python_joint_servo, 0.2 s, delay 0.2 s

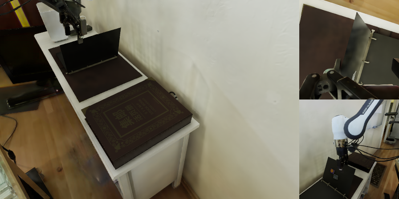R joints -6 28 24 -121 -4 139 15, 508 194 194, -17 11 -98, -7 99 12, 84. Camera 182 -589 570, 50 52 -69, 70 -72 -3
arm.servo_j([-0.106, 0.485, 0.415, -2.111, -0.067, 2.425, 0.266])
arm.gripper.move(0.084)

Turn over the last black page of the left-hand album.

arm.servo_j([-0.107, 0.485, 0.414, -2.111, -0.063, 2.414, 0.257])
